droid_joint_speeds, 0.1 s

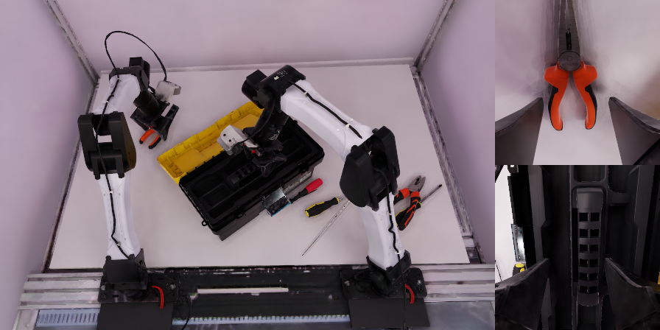R joints 39 120 117 -87 -36 -87, 265 -2 169, -36 45 -82, 80 59 -3, 65. L joints 2 141 122 -63 8 35, 484 318 23, 16 -14 -98, -55 -83 3, 72. Camera -199 -9 956, 51 3 -86, -1 -100 -4

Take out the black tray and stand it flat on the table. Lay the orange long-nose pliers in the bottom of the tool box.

[0.00, 0.00, -0.05, 0.06, -0.01, -0.01, 0.26, 0.00, 0.01, 0.01, 0.03, 0.00, 0.00, 0.18]
